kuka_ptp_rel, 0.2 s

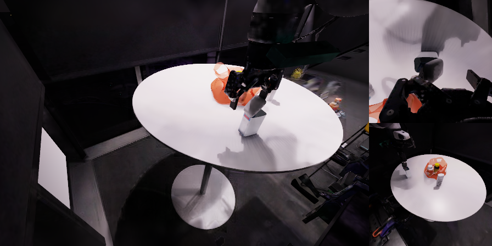R joints 1 15 19 -132 -8 144 41, 497 170 112, 0 -3 -100, 25 97 -3, 88. Camera 294 520 332, 65 -44 -62, -54 -84 3

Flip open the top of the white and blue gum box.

PTP_REL {A1 1.70, A2 1.29, A3 0.26, A4 2.81, A5 -0.71, A6 -1.64, A7 2.19}
